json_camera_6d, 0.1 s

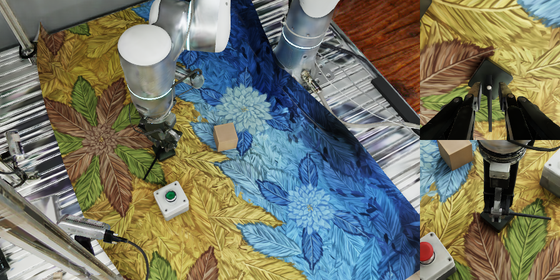R -137 16 1046, -4 45 89, 89 42 -18, 24. Camera 987, 4 -45 -89
{"arm": {"position": [-0.137, 0.016, 1.046], "rotation": [0.453, -0.787, 0.419, 0.891, 0.418, -0.177], "gripper": 0.024}}

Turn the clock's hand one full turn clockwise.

{"arm": {"position": [-0.137, 0.018, 1.049], "rotation": [0.455, -0.786, 0.419, 0.890, 0.418, -0.183], "gripper": 0.024}}
